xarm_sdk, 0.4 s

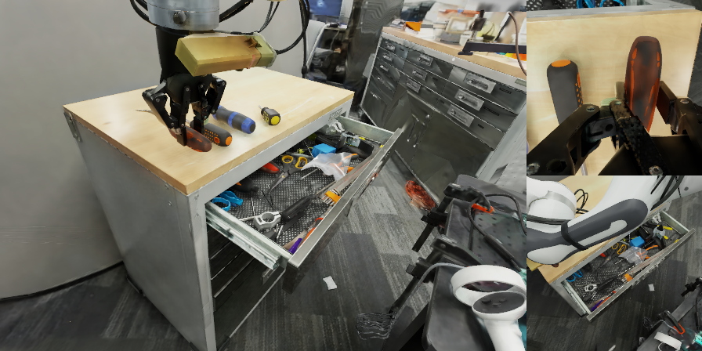R 633 368 45, 11 -2 -99, 3 100 -1, 28. Camera 293 609 253, 48 -66 -58, -77 -63 7
arm.set_servo_cartesian([633.0, 367.9, 45.0, -179.2, 6.4, 178.4])
arm.set_gripper_position(286)

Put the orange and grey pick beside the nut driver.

arm.set_servo_cartesian([643.0, 372.8, 25.6, -179.9, 5.6, 181.5])
arm.set_gripper_position(0)
